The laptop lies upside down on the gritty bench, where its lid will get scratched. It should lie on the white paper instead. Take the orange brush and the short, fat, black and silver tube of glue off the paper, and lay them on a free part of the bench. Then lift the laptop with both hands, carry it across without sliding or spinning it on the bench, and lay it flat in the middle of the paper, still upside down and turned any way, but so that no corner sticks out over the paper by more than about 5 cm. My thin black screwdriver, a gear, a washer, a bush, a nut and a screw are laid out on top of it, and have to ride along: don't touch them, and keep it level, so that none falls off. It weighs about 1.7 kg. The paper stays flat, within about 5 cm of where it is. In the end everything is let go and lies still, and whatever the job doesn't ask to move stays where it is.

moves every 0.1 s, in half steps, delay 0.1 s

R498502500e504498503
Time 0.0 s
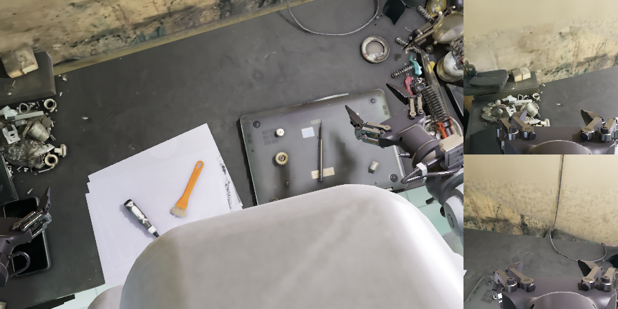C580 R564723319461555574588498547090e612659176 L404727276505560580600499495089e437683137

R496504499498496498500e512496511
R490510500497488495500e524492523
R487516502498482491500e538488536
R484522501496478489500e549482549
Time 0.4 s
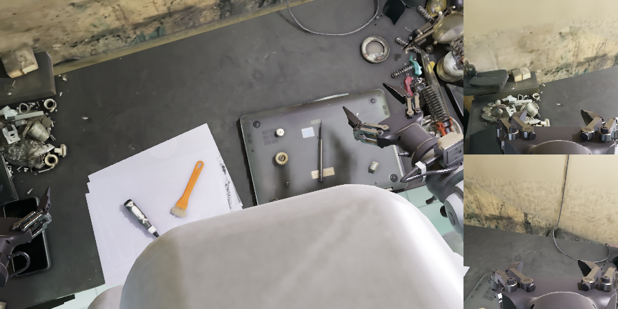C580 R563724319459556572586497551090e615658179 L404727276505560580600499495089e437683137

R478526500495474487500e557476562
R474532499493468484500e562472578
R470536498493464482500e565470593
R467538500494460480500e564466607
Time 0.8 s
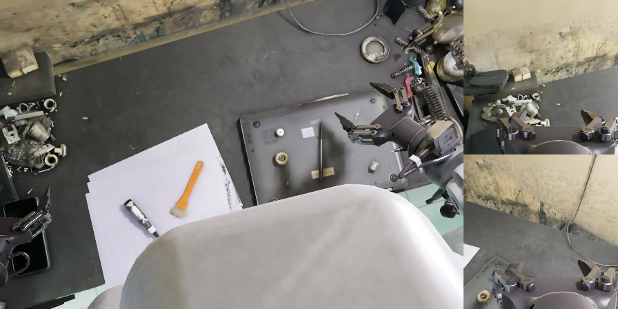C580 R558730319452563561574492567090e626653191 L404727276505560580600499495089e437683137

R462540498494456480500e561464622
R459542500494454478500e555464635
R454544497492450478500e546464648
R448544494492448478500e533464660
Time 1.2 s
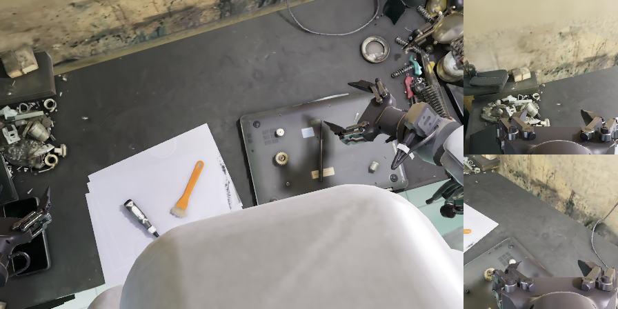C580 R551737319446572543550487586090e636647214 L404727276505560580600499495089e437683137

R446546495494446478500e519466669
R440548492494444478500e502470674
R435548489494444478500e485476678
R427546486494444478500e466480679
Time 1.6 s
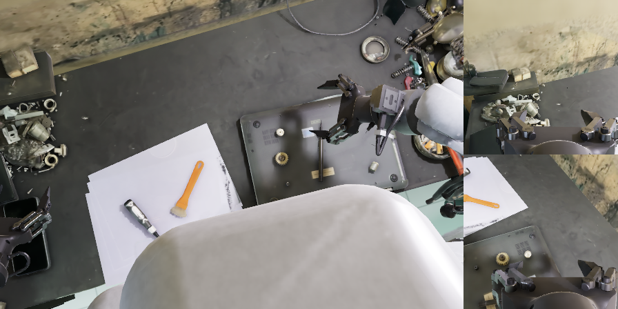C580 R541746318446582520514486598090e639641246 L404727276505560580600499495089e437683137

R420546480496442481500e448488677
R415546475495442483500e431494672
R414542473497442483500e415496662
R408540471499444485500e400504651
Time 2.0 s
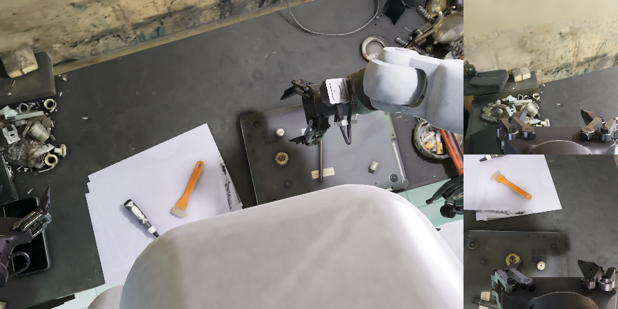C580 R526755314454589497475490596090e629639278 L404727276505560580600499495089e437683137

R404538460496446487500e389510637
R401536454498446489500e380516623
R402534448500448492500e375518608
R403530442498452491500e372520591
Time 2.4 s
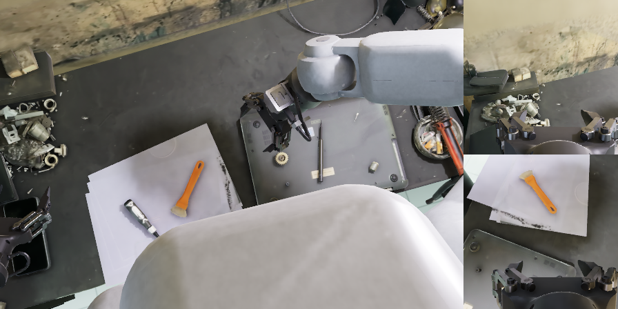C580 R509762307466592482442495581090e609640303 L404727276505560580600499495089e437683137

R408526439500454492500e373524575
R410522439501458496500e378524561
R417520435499462496500e385522546
R427516438499466496500e393520536
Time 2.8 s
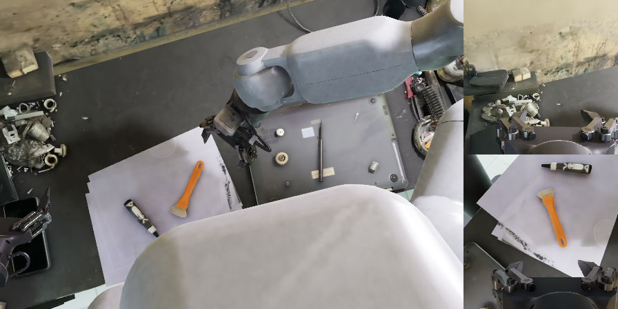C580 R493767297476593474422498563090e588644316 L404727276505560580600499495089e437683137

R434512444500470498500e405518526
R445510450500476500500e421514517
R456506456500480500500e436512512
R468504467500486500500e452510507
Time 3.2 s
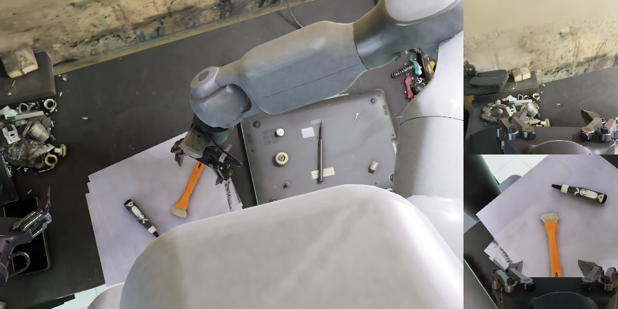C580 R480770286484594469411500545090e569647322 L404727276505560580600499495089e437683137

R480502480500492500500e471506502
R491502492e487504502
hold
hold
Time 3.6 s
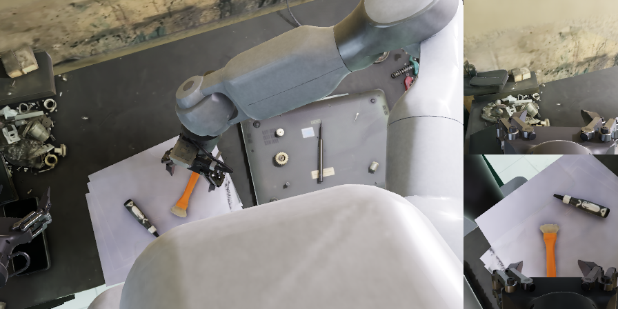C580 R477770282486594468408500540090e563649322 L404727276505560580600499495089e437683137

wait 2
R498504498500500500487
R497508493500500500487
R497510493500500500490
R497510493500500500484
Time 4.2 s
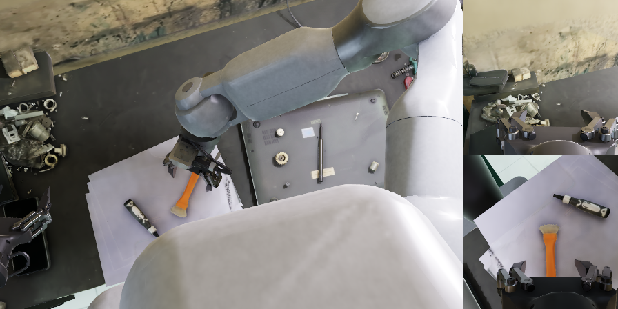C580 R476771282486594468408500540079e563649322 L404727276505560580600499495089e437683137

R497510493500500500487
R496512491500500500490
R497508495
R499508494500500500487
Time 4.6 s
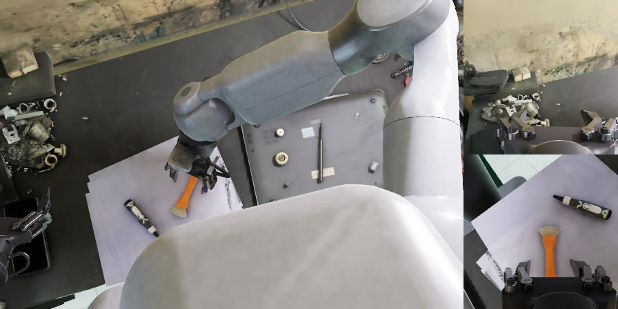C580 R475773280486594468408500540066e562651322 L404727276505560580600499495089e437683137

R497510493500500500487
R498512491500500500490
R499508496
R499508496500500500493
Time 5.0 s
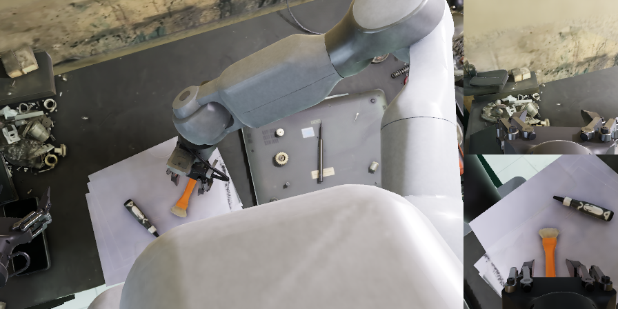C580 R475774279485594468408499540053e561652322 L404727276505560580600499495089e437683137

R499510496500500500493
R499512496500500500495
R500514498
R500514498
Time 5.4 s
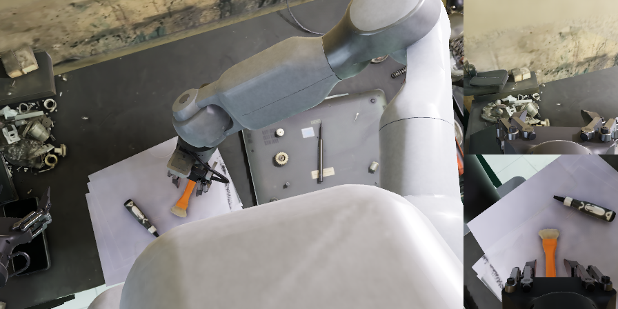C580 R474776279485594468409499540047e560653322 L404727276505560580600499495089e437683137

R500510498
R500508498
R500508500
R500508498
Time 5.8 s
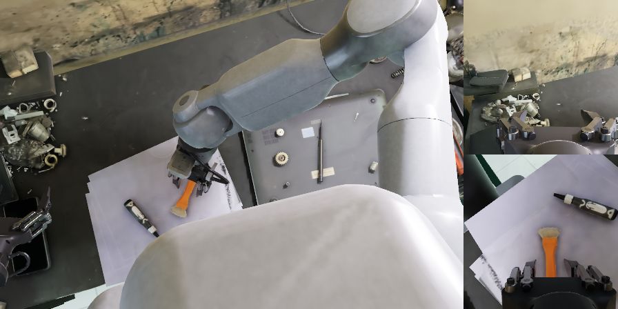C580 R474778279485594469409499541047e560654322 L404727276505560580600499495089e437683137

R500508498
R500508498
R500508498
R500506498
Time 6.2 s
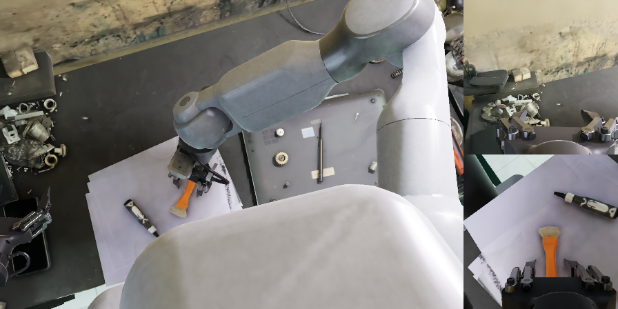C580 R475779279485594469409499541047e559655322 L404727276505560580600499495089e437683137

R500506498
R500508498
R500500500
hold
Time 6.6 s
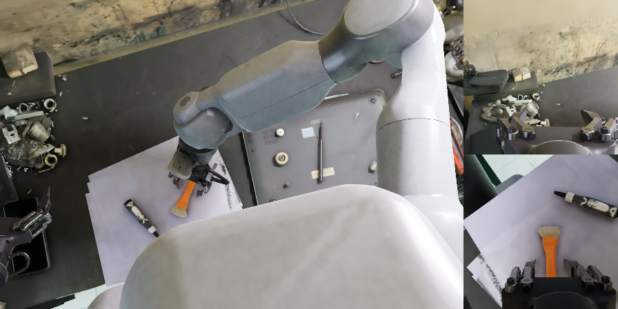C580 R474780279485594468409499541047e559656322 L404727276505560580600499495089e437683137

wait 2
R500496500
R500492500
R500494500500500500460
R500496500500500500460
R502498500500500500463
R502498500500500500482
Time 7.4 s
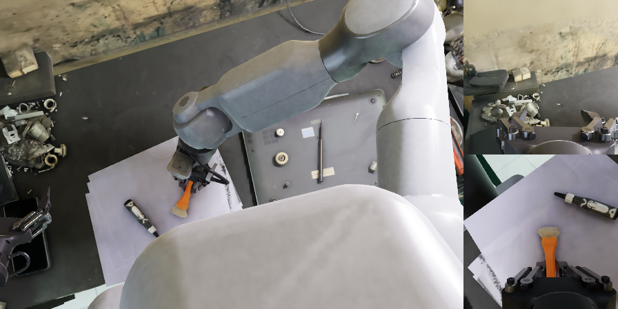C580 R474779278485594468408499540017e559655322 L404727276505560580600499495089e437683137

R502498502500500500484
R502498502500502500484
R500498500500500500484
R500486500
R500472500
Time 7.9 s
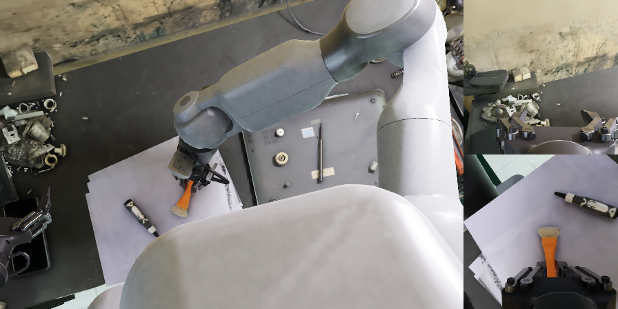C580 R475778279486594469409499540017e560654322 L404727276505560580600499495089e437683137

R498452500
R498438502
R497458504
R497484505
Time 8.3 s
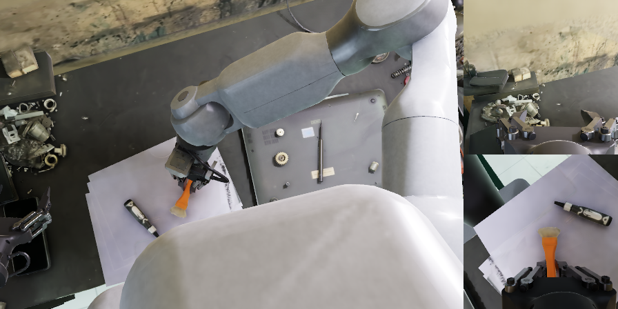C580 R475770278486594468408499540017e561650322 L404727276505560580600499495089e437683137

hold
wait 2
R507500514500504500490
R513498529500508500490
R522498562500516500490
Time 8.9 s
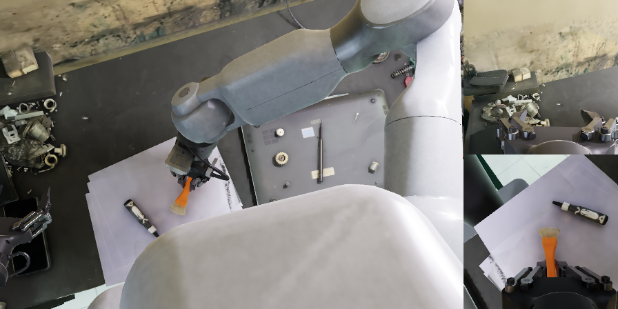C580 R475769279485594469409499541017e562649323 L404727276505560580600499495089e437683137

R532498586500520500490
R544500617500528500490
R551498631500532500490
R555498642502534498490
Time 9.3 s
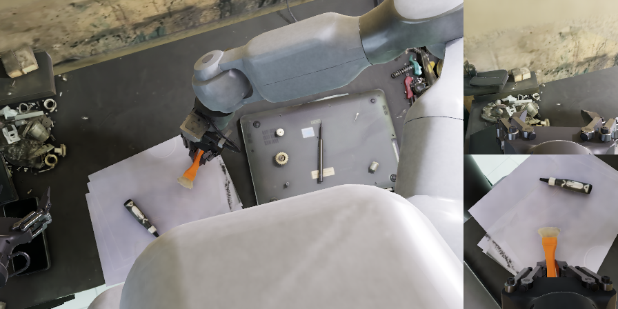C580 R482768297480593470416500554017e573646321 L404727276505560580600499495089e437683137

R553496641502532498490
R551500635502530500490
R549502632502530500490
R543516611500526500490
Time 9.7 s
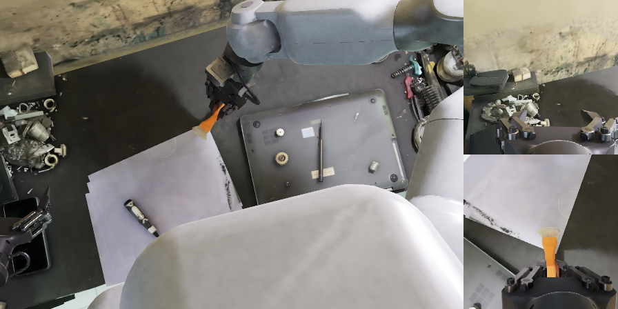C580 R492768323475594475429500570017e583645318 L404727276505560580600499495089e437683137

R535526593500520500490
R526540556500512500490
R516546534
R506542511
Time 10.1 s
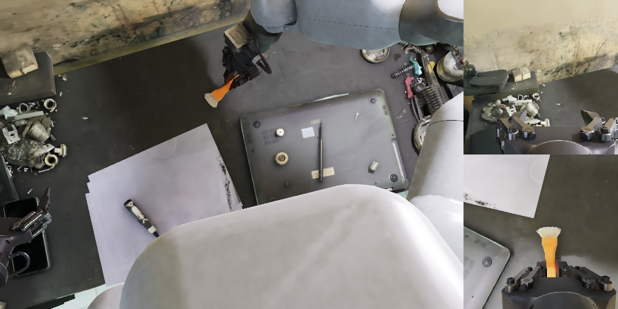C580 R498773339472594479438499578017e584647317 L404727276505560580600499495089e437683137

R503534505
R500522500
R500514498
R500506498500500500523
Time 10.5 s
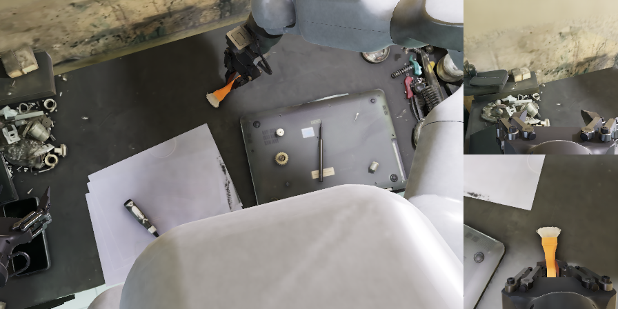C580 R499778340472594479438499579017e582650318 L404727276505560580600499495089e437683137

R500504498500500500523
R500504498500500500520
R500504498500500498507
hold
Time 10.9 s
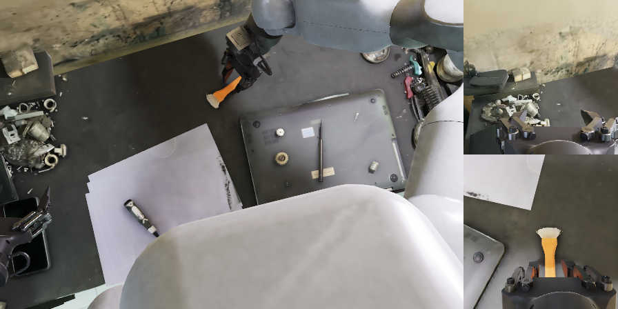C580 R499778340472594479438499579038e582650318 L404727276505560580600499495089e437683137

hold
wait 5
R500490500 L505506505503496496495
R500478500 L509512508505492495495
R505458503500500502506 L521524516511486488491e529504500
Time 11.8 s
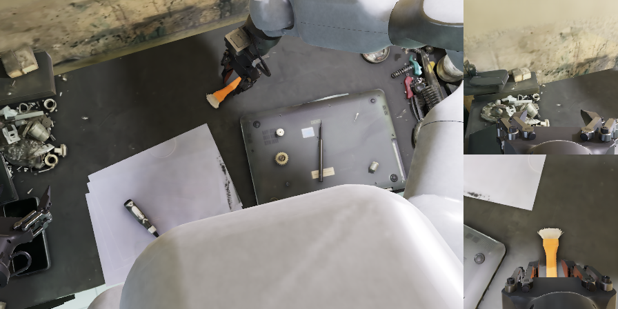C580 R499778340473594479438500578038e583650318 L405727277504559581600498497087e438683138

R513444507500500502506 L528534524514480482493e535506499
R539442510500502502512 L543552521511472474490
R560446508500502502509 L548556524510468469493
R598464509500502502515 L555556519502468468491e555518513
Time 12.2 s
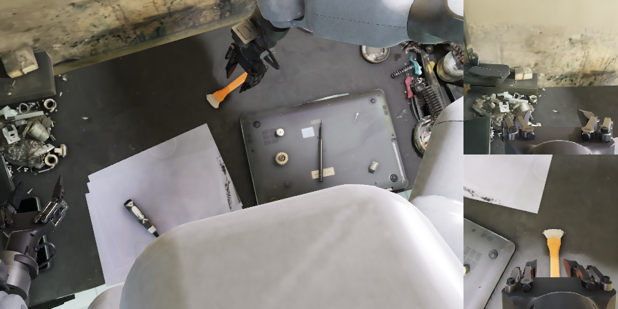C580 R501770339473594478438500578045e587645317 L409733281498552585599487510078e447686138

R620478510500504502511 L555556511494468468494e537508509
R639490509498506502515 L564556498486472469491
R642492506497504504510 L567552493480474469494
R643494508500504502515 L566546487473478472492e539518520
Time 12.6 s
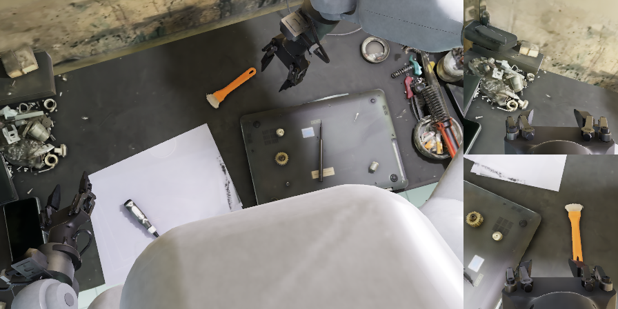C580 R525765340471593477437500578064e604640307 L421747282490559580587466536067e459690141

R645496511500506502510 L567542481468480475495e492514511
R643494508498506502515 L569540469463488480493
R647496509498506502510 L571540463461494482495
R641496508500506502511 L566538454458498487493
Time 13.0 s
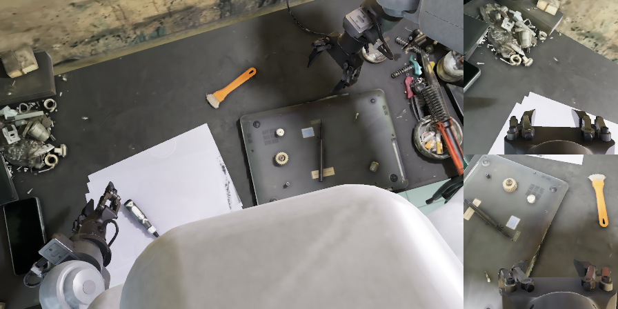C580 R553764340469592475438500578080e616639296 L434757275491579560574464557059e456694145

R642498506500506502507 L563536451457500491495
R629506495 L555530458463504493500e432538546
R621514487 L546526462468506496500e452536546
R595520474 L528520473476504497500
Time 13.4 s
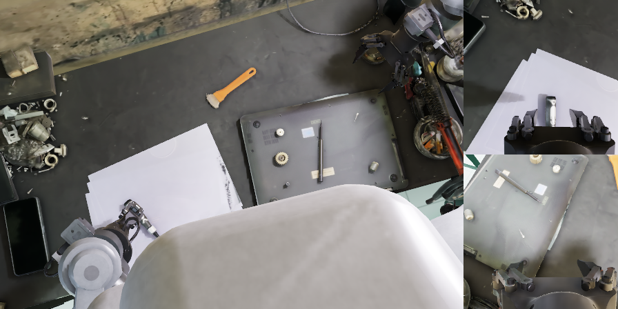C580 R578764340467591475439499579088e624639288 L445764265496594534572478566054e440700151

R575522472 L522514484484502497500
R548518475 L509506494494500499500e456506518
R532514482 L506502499e432494513
R514506493
